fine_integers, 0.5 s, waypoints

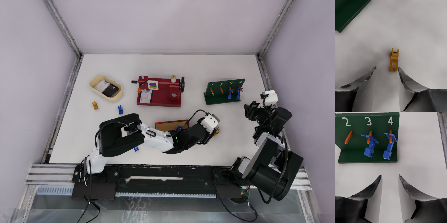R 305 -392 116, 96 13 -25, 14 -99 0, 24. L 200 -200 64, 58 -73 -35, -78 -62 1, 32. Camera -147 -22 874, 48 2 -88, 2 -100 -1
30486,-39154,11565,-24198,-1657,-18653,2382,20018,-20029,6400,20196,-9634,13914,3183

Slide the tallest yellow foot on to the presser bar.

30492,-39125,11581,-24194,-1664,-18635,2348,19263,-21794,5491,19740,-10311,13751,3097
